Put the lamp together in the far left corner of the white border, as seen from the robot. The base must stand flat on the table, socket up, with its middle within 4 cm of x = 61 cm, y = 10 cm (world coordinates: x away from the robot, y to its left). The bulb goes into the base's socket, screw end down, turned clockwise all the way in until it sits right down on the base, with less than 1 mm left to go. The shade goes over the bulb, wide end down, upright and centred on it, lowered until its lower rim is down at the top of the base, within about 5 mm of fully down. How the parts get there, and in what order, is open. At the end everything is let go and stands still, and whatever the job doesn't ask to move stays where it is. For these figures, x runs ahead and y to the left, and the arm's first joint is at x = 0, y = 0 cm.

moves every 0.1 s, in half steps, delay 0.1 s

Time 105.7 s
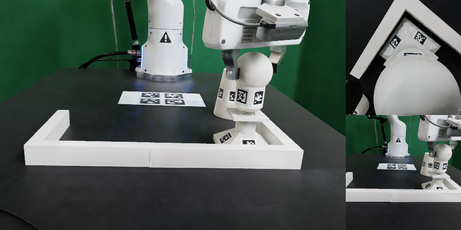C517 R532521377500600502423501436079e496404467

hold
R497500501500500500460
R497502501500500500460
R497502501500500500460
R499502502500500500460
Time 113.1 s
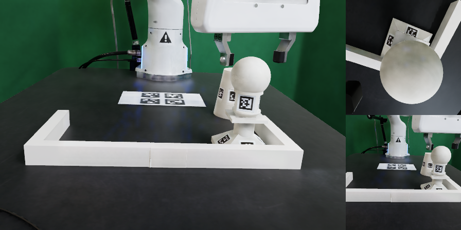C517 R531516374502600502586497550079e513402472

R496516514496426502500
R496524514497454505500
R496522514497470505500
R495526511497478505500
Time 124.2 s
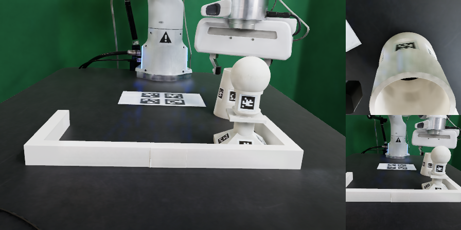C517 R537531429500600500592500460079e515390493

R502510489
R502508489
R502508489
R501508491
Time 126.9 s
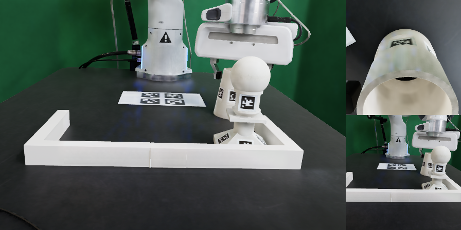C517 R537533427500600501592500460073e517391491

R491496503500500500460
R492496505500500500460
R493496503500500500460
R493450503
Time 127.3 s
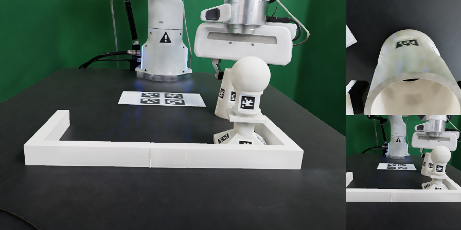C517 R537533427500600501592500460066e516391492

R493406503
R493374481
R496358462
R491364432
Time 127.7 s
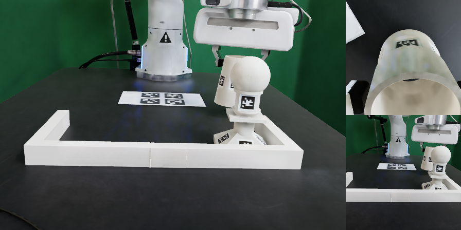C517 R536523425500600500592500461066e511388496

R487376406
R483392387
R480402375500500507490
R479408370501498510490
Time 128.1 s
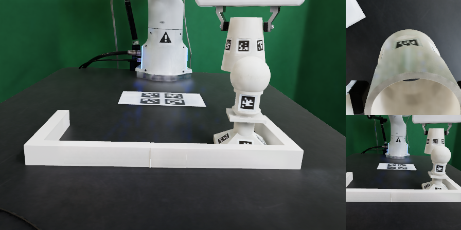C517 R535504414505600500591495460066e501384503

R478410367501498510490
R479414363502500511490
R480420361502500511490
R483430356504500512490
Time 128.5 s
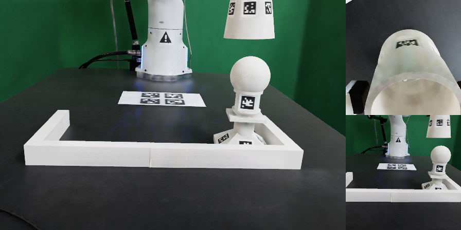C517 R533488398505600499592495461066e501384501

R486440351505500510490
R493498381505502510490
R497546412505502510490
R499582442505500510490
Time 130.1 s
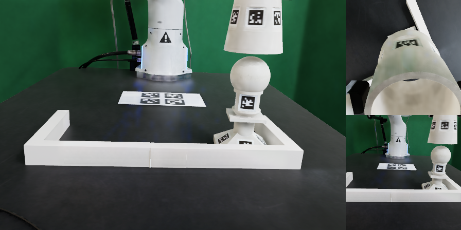C517 R531493379502600501592498461066e513393486

R496522483
R498520484
R498520484
R498520484
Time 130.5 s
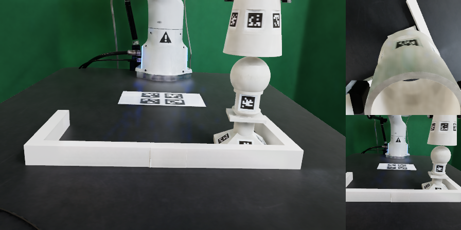C517 R531494378502600501592498461066e513393485

R498518484
R498512484
R499504487
R499498490
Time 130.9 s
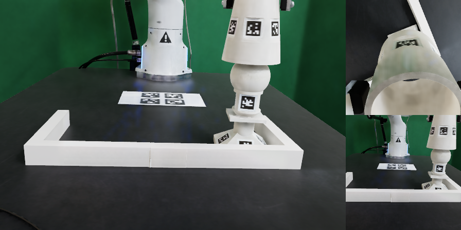C517 R530497377501600501592499461066e514394483

R500494496
R500494500
R500496504
R498498506
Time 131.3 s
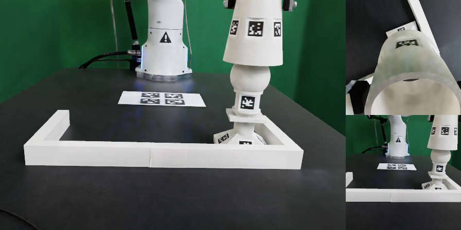C517 R531497376501600500592499461066e514395482

R498498506
R498498506
R498498506
R500496504
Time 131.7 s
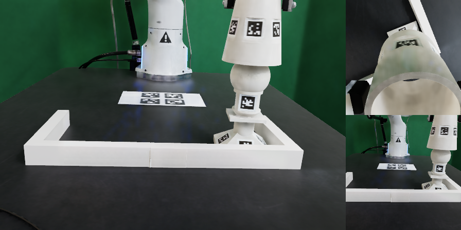C517 R530497376500600501592500461066e514395482

R500496504
R501496503
R501496503
R501496503
R501496503
R501496503
R501496503
R502516504
R501536506
R501558506
R501574503
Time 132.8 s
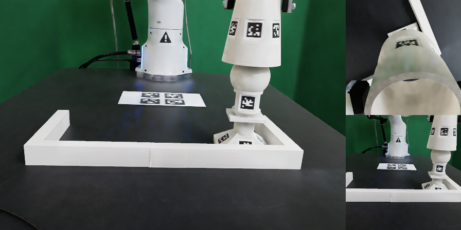C517 R531498377500600502592501461066e515395482

R499586497
R500590493
R499572490
R500566488
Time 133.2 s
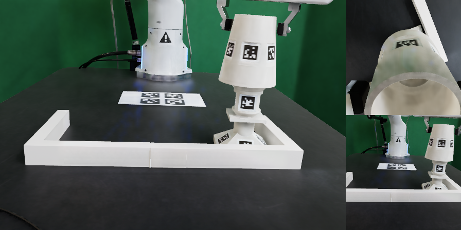C517 R531506378498600502592503461066e516397480

R500558488497502493490
R500550488497502493490
R500546488497500493490
R499544490496500495490
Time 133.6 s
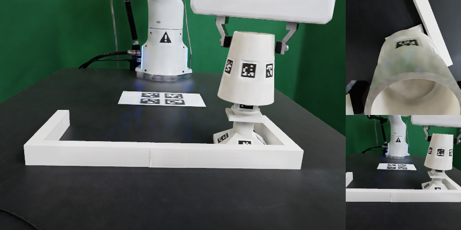C517 R531512378498600502592503460066e518399477

R500544488496498495490
R499544490497498493490
R499542490499498494490
R498542489
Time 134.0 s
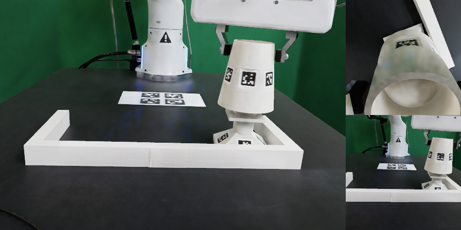C517 R531515378498600502592503460066e519401476

R498540489
R499538487496498495490
R500534488496498495490
R500530488497498493490
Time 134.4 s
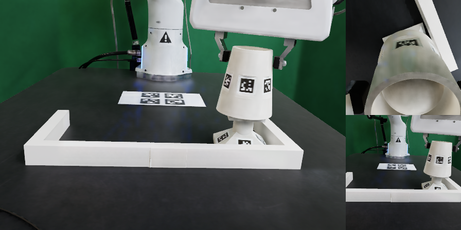C517 R531517378498600502592503460066e519402475

R500526488497500493490
R498526489497500493490
R498526489
R498526489
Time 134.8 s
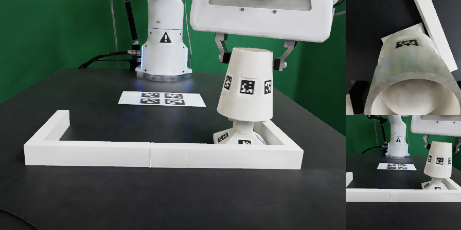C517 R531518378499600502591502460066e519402475

R498522492
R500516493
R499512494
R500512496499498502515
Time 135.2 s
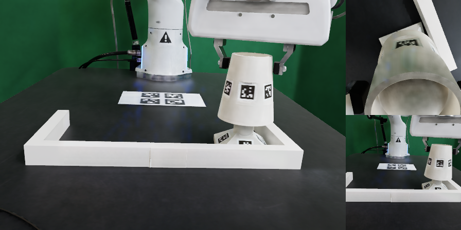C517 R531519377501600501592499460066e520403474

R500512496501498503515
R499510497501500503512
R501504498
R502494497
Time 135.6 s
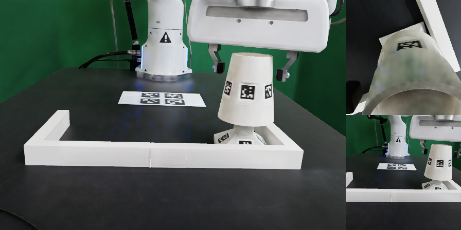C517 R530522377500600501592500460079e520404473

R502488497
R503488499
R501452503
R498414506
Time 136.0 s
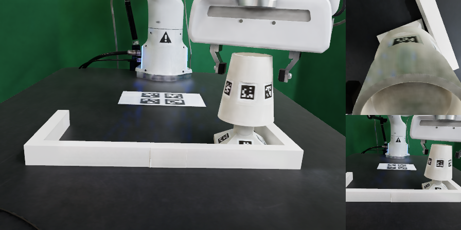C517 R531521376500600500592500461079e520404473

R496378509
R496352514
R494384520
R494426525
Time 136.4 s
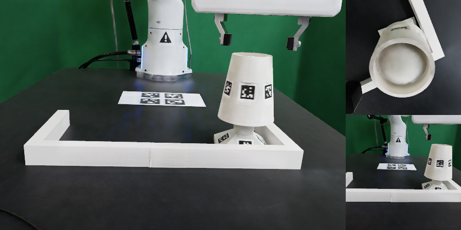C517 R532507374502600500592498461079e518400477

R492468523
R490494522503500507500
R489502521503500507500
R489502521503500507500
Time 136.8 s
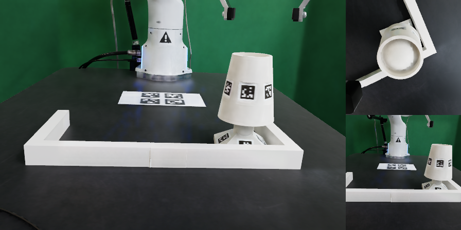C517 R532500374503600500592497461079e516397480

R491498518501502506500
R496494514
R498490511
R498490506
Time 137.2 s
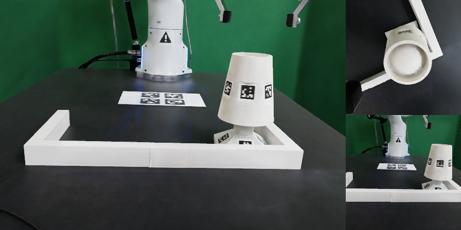C517 R531502376500600501592500460079e516397480

R498492503
R499496502
hold
hold
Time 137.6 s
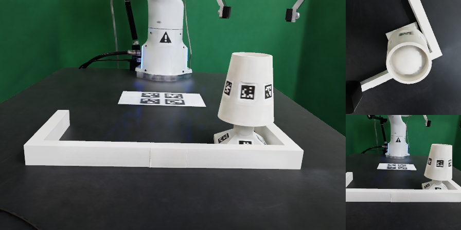C517 R531500377501600501592500460079e515396482

hold
hold
hold
hold
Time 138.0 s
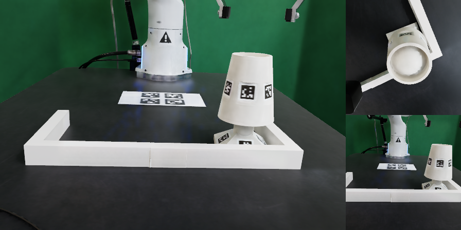C517 R531500377501600501592500460079e515396482

hold
hold
hold
hold
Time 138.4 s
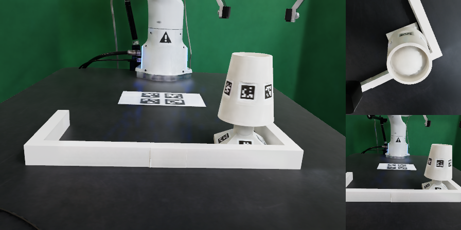C517 R531500377501600501592500460079e515396482

hold
hold
hold
R499502497
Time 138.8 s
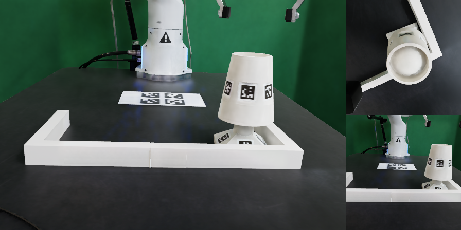C517 R531500377501600501592500460079e515396482

R499502497
R499502497
R499502497
R498502496
R499502497
R499502497
R499502497
R499502497
R499502497
done
